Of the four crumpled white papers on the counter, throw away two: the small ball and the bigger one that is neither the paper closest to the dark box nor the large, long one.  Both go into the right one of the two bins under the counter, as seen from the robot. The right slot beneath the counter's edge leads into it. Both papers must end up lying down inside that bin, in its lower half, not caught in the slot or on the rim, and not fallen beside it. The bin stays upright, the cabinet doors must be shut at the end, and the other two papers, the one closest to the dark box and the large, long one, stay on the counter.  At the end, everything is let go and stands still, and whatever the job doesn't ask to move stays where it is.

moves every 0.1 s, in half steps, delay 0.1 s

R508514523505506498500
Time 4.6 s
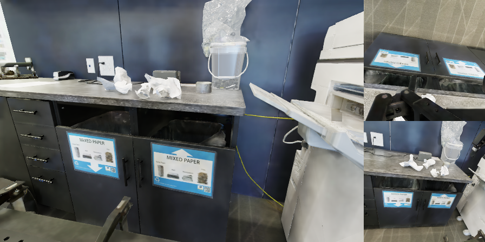C518 R453467354494598519401492508088e435399223

R518528545511512495500
R532550582522522490500
R543568608527532488500
R554582623530536489500
R559588629531536491500
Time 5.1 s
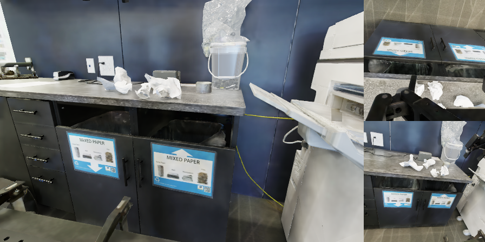C518 R457473366499595531402493517088e435397229

R563588632531536495500
R562586635531534497500
R561586637531532501500
R558586641532530503500
R557586643533528505500
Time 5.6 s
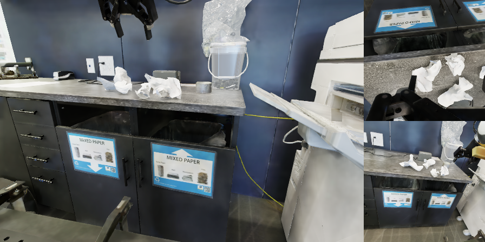C518 R467488389509586550407489535088e437391252

R557582650534528507500
R558582651533526510500
R556580652533526510500
R549570636530520509500
R544558618526518508500
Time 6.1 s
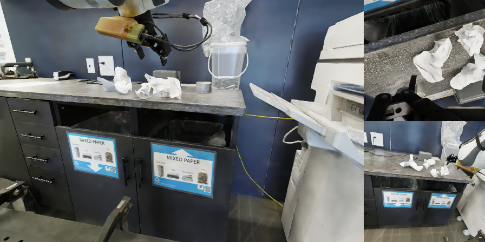C518 R476503411515575564414478545088e445394282

R530536583518512505500
R522514554511508504500
R514496531508506503500
R511486519505504502500
R509484511505504502500
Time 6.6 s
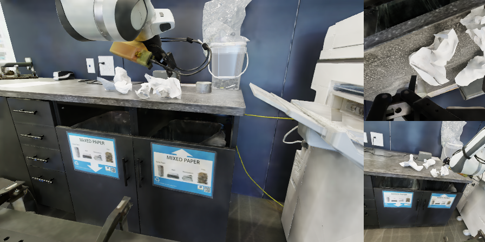C518 R479511422516571569417473548088e450401298

R509488509505504502500
R507492506
R502496504
hold
hold
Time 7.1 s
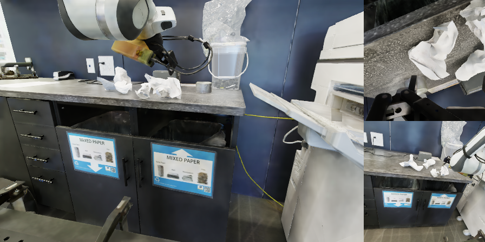C518 R481509423517569570418471549088e451401299

hold
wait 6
R499522512499502503500
R496546521501504506500
R495572537501506508491
R494590551501506508491
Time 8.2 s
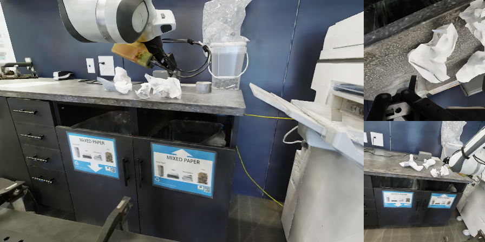C518 R480512425517569570419469550087e451402301

R497592558502504505494
R499584562
R499568557
R498554551
R497532538502500499460
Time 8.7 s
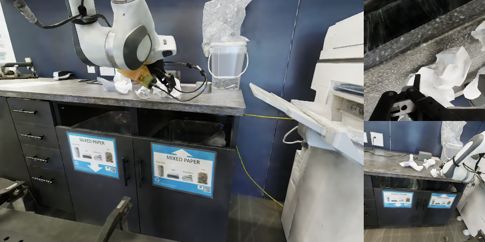C518 R480527432516570570421466551079e455412314

R498514525502500499460
R498502514499498498460
R497496508499498498460
R497496503499498498460
R496498502499498498460
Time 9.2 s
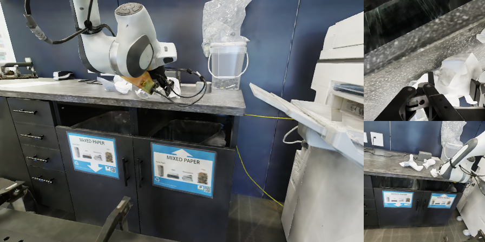C518 R480530436516569571421466551041e456416318

R496500500499498498463
R497500497497498499470
R498502496497500499470
R501500497497500499471
hold
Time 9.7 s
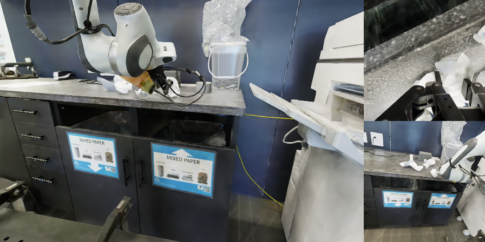C518 R479530436516569571421466551029e455416318

hold
hold
hold
R500484491
R500468485
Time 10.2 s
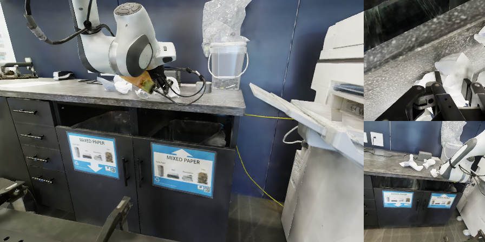C518 R480530437516569571421466551029e455416317

R499444463
R496426443
R494438442
R493458450
R495478463
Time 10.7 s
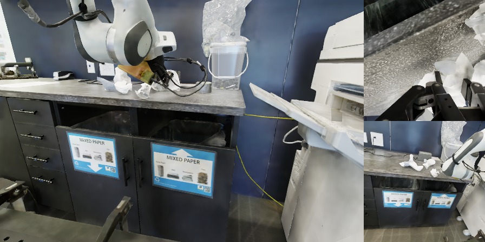C518 R480522433516569571420467551029e454411312

R495492474
R496498480
R497498484
R497496488
R498492495
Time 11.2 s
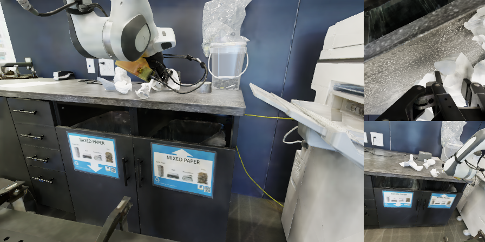C518 R480521430516570570421467551028e453408309

R497492497
R498494501
hold
hold
hold
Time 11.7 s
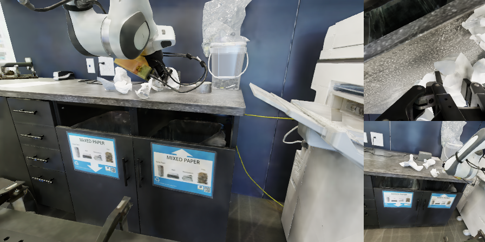C518 R479520429516570570421466551028e453407308

hold
hold
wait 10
R496504476500498496490
R490504448499496492490
R483506402498490486490
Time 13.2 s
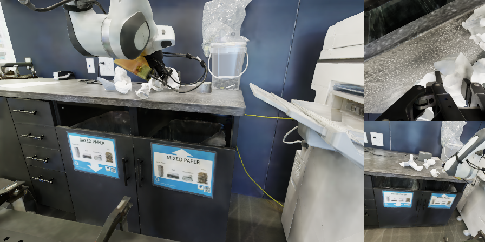C518 R479520428516569570421467551028e453407308

R477504364495486483490
R477516340492480477490
R481526329491478474490
R496566362490478472490
R508600398488480473490
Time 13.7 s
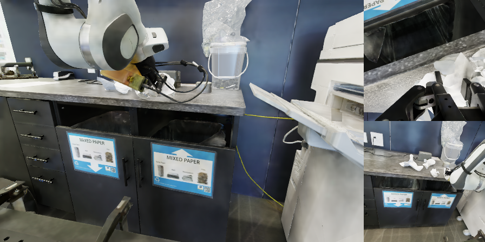C518 R475526408516569571414475545028e453405305

R520630441488480473490
R527654473489482474490
R533668494491482474490
R533672510491480474490
R540654546499482472490
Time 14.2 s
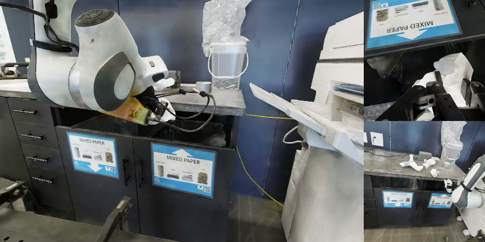C518 R477548395518572567408488538028e458416316

R545634578508484473490
R550592613517488473490
R551558635523490477490
R551530646525492478490
R551514650528494479490
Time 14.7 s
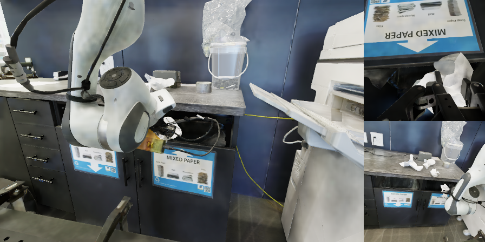C518 R483568407520567572405494532028e462440332

R549508647528496479490
R546510644528496479490
R543516636528496479490
R540522631528496479490
R538526625528496479490
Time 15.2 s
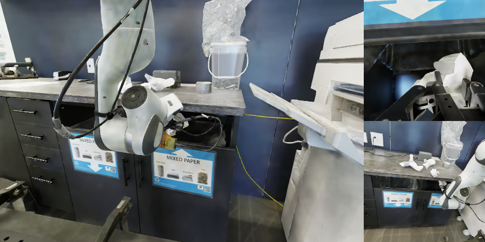C518 R490569431524553581405495531028e463456336

R536528622529498481490
R532526613527498482490
R529522605524498481490
R519516577517498484540
R513510553510498487540
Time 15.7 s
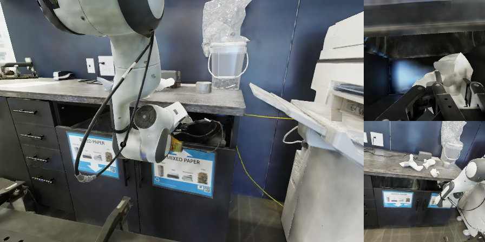C518 R496573448526539588405495530027e463476338

R506506534503498488540
R502502525501498488540
R503500521500498489540
R501500517498498490533
R499502513497498493525
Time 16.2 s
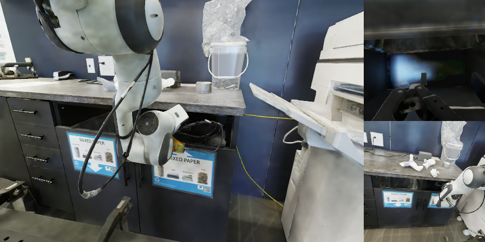C518 R497573452526534590405496530069e463483337

R501504506498500495515
R503504501497502497506
R504504498
hold
hold
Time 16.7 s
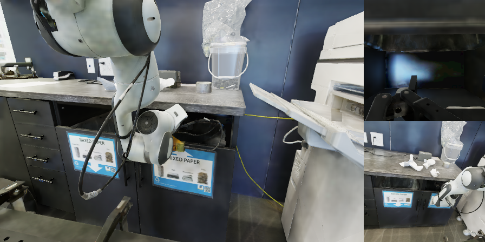C518 R497574454527535590404500529088e462484338

hold
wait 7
R493492475495500502500
R485486452489500505500
R475476415482500508500
R465462386475498509500
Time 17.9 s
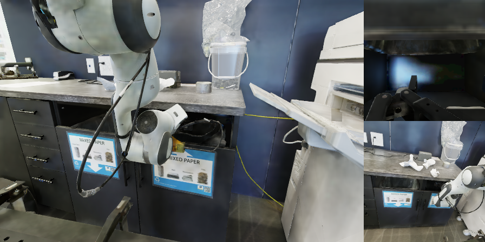C518 R497575451527538589404500529088e462481338

R458452361472498510500
R451446345470498511500
R446444334468498512500
R443444326468498512500
R434426335470496511500
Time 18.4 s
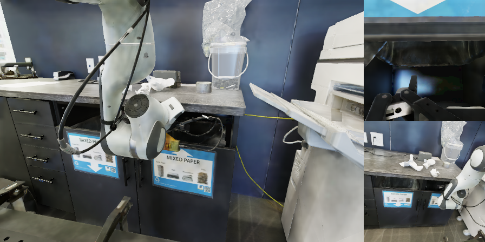C518 R492571431526552581405500530088e462459337

R428408348472492510500
R421378391479488507500
R416356428484484503500
R414344459487480501500
R413340477489478500500
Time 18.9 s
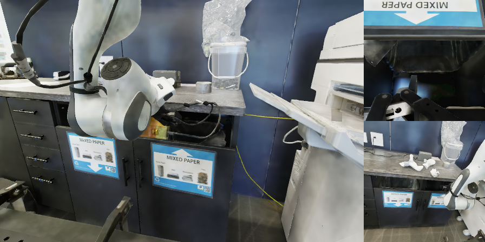C518 R482555413522563575404501527088e458433329

R417340484490478498500
R420340487492478497500
R419348501492478497500
R420354516493476494500
R425386548492476492500
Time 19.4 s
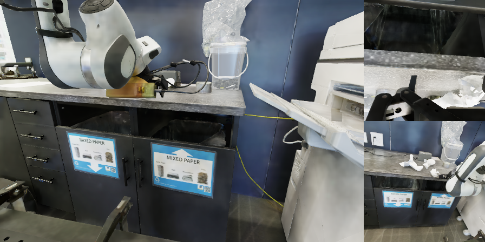C518 R469529414514566574401503516088e450410312

R432414578491474491500
R447452589492478492500
R464478592495482493500
R480494568498488495500
R490502546500492496500
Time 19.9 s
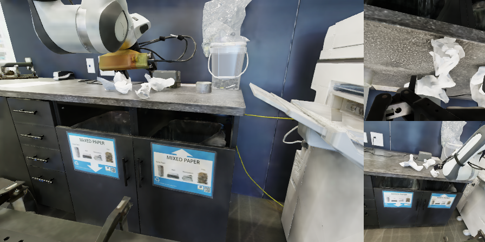C518 R459515425508569572400507505088e446403303

R493506529501494497500
R494504522
R495502519
R495498518
R496498515
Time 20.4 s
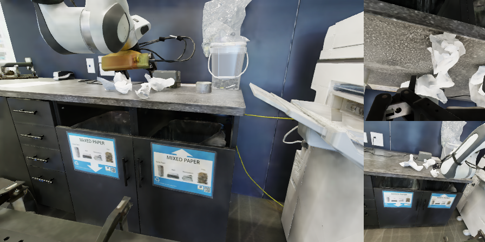C518 R458516428507569572400508503088e446404305

R499500512
R499500507
hold
hold
hold
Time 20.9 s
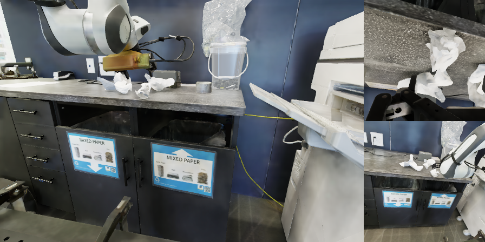C518 R458516430507569572400508501088e446405306

hold
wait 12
R499516503499500498500
R495534509498498496500
R496554521
R498570536
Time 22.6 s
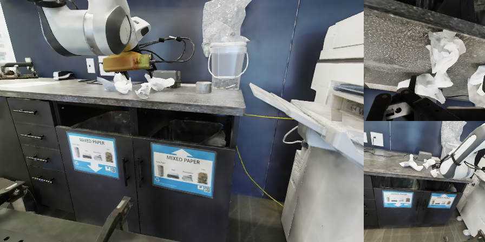C518 R458519430506570571400508501088e446406308

R503568547
R506562552504498494500
R507552551507498495500
R506544548507498495500
R506530539507498495460
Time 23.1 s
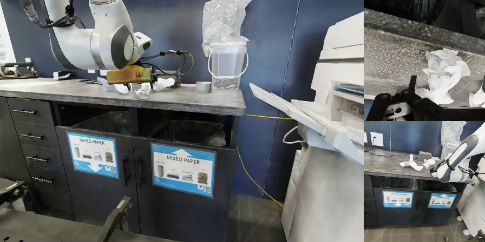C518 R458528434506571570400508501088e447412315

R505516531507498495460
R503506523507498495460
R504502518507498495460
R504500514507498495460
R503504512505498496460
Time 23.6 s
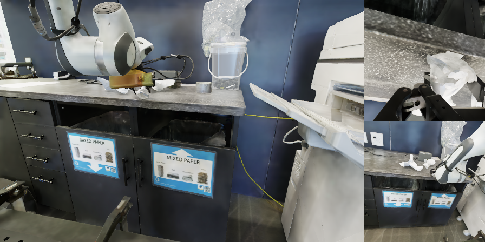C518 R458531437506570571400508500051e447415318

R503506507503500497460
R502506504501500497460
R501504502499502498460
R502504499497502499460
R501504497
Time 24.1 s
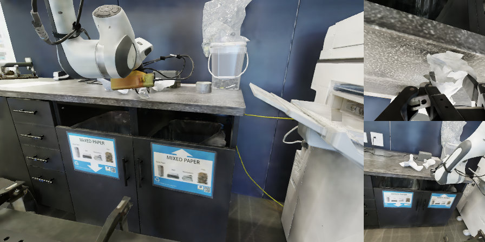C518 R458531439507569572401510500042e447416319

R501504497
R501504497
R501504497
R501488497
R501472497
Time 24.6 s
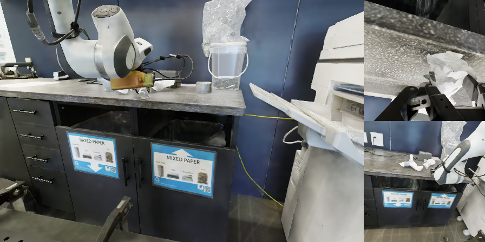C518 R458531439508569572401511501042e446416319

R501448497
R500424496
R499428492
R497442488
R495462485
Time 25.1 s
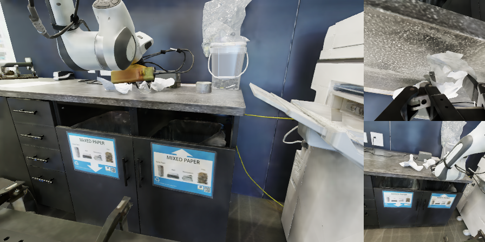C518 R459525440508569572401511501042e446414317

R496478482
R496484480
R498486481
R498486486
R498490490
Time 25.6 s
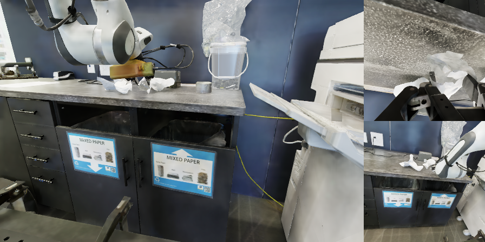C518 R458522439508569572401510501042e445411315

R500494496
hold
hold
R500504504
R500504504
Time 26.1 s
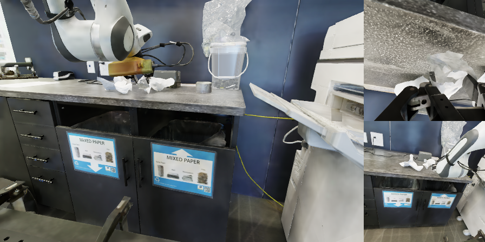C518 R458521438508570571401510501042e445410313

R500504504
R500504504
R500504504
R500504504
R500504504
R500504504
R500502504
R501502506
R501500506
R501498506
R501498506
R500498504
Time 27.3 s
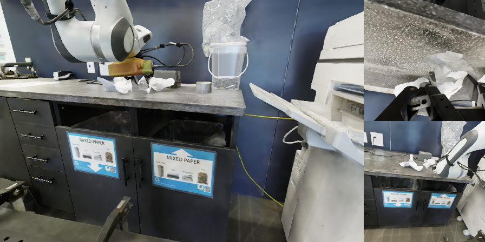C518 R458522438508570571401510500042e445410313

hold
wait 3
R506500473501502502490
R510502448502504504490
R520506402502508505490
R526506362501512508490
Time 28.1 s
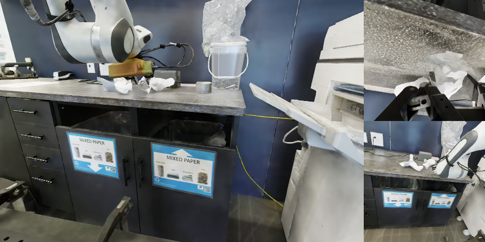C518 R459522437508569572401510501042e446410313

R537526346502518510490
R541544346502522514490
R547576379504522514490
R553602411504522514490
R555624445506522513490
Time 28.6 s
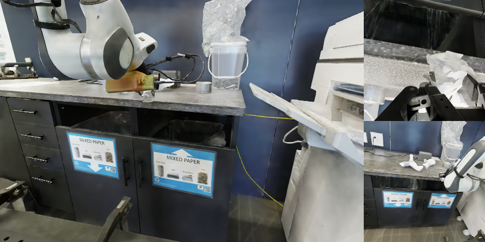C518 R468531415513569571401508511042e449410312

R557640466508522514490
R559646485510522513490
R563646499514522511490
R564626537519518509490
R564604570525516507490
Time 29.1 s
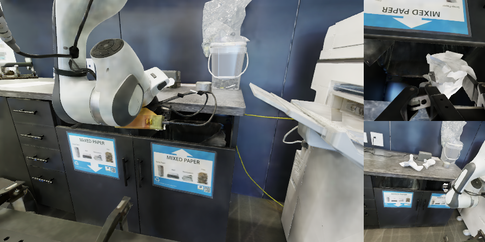C518 R479556407520568571403504523042e456428326

R556568607530510504490
R548540628534506503490
R540522635534504503490
R536514635533504501490
R533516630533502501490
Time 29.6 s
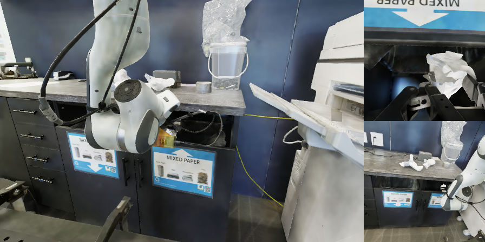C518 R489567424524557578404503527042e461450335

R531520624533502501490
R529526616533502501490
R530528613531502501490
R528528603529502502490
R527524595528502503490
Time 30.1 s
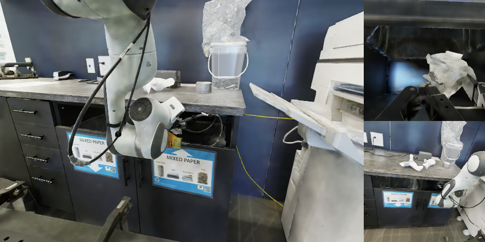C518 R494571444526544586404503527042e462469338

R519518568519502505540
R514510546514502507540
R509504526510502507540
R508500518506502508538
R507498512504502509529
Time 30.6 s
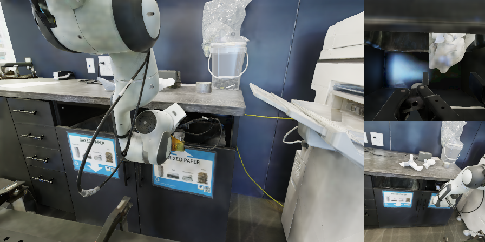C518 R496573453527535590404503527064e461483338

R506500508502502510520
R505502507501502508510
R503502503
hold
hold
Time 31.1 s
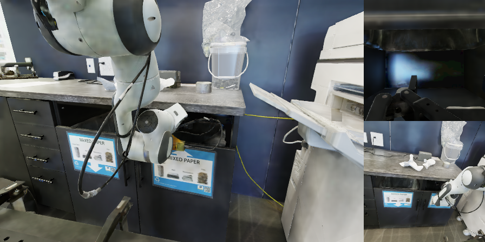C518 R497573454527535590404499529088e462484338

R497502499
hold
hold
hold
hold
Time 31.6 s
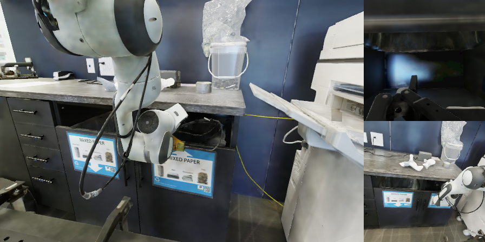C518 R497573454526535590404498529088e463483337

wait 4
R494496476496500500500
R487490455490500502500
R478482420482500504500
R470466393476500506500
R464452369472500506500
R461446353468500507500
R458442341468500507500
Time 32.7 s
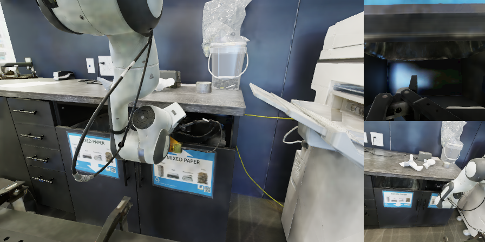C518 R493574444525544586404498529088e463472338

R454440332468500507500
R455440328468500507500
R455442328468500507500
R462444350474500505500
R468450374477500503500
